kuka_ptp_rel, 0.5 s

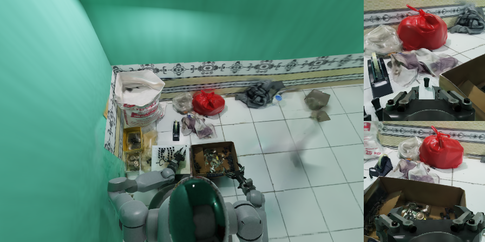R joints -106 76 55 116 9 -13 -32, 315 -324 255, 80 24 -55, 29 -96 2, 97. L joints 31 -58 60 -80 -54 -13 -31, 484 -1 140, 78 -42 -46, -47 -88 1, 24. Camera 46 35 1534, 44 -2 -90, -4 -100 0

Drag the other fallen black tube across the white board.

L: PTP_REL {A1 -1.94, A2 0.18, A3 -5.16, A4 -10.37, A5 -14.61, A6 19.16, A7 -15.24}
L: GRIP(11.7)
